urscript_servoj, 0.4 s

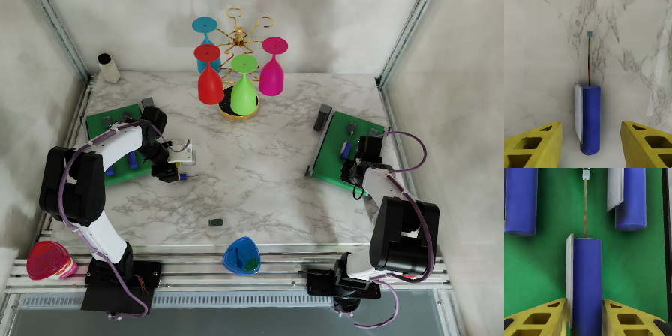R joints -5 83 42 -20 4 14, 325 -356 52, 47 -14 -87, -35 -94 -4, 22. L joints -8 98 63 -49 18 70, 305 201 56, 5 -33 -94, -98 -17 1, 40. Camera -175 -30 946, 49 0 -87, 4 -100 3
servoj([-0.0930, 1.4524, 0.7339, -0.3537, 0.0765, 0.2443]) # right
rq_move(194) # right
servoj([-0.1385, 1.7090, 1.1031, -0.8555, 0.3079, 1.2154]) # left
rq_move(145) # left

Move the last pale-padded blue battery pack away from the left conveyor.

servoj([-0.0965, 1.4503, 0.7270, -0.3406, 0.0796, 0.2457]) # right
rq_move(255) # right
servoj([-0.1385, 1.7090, 1.1030, -0.8543, 0.3079, 1.2154]) # left
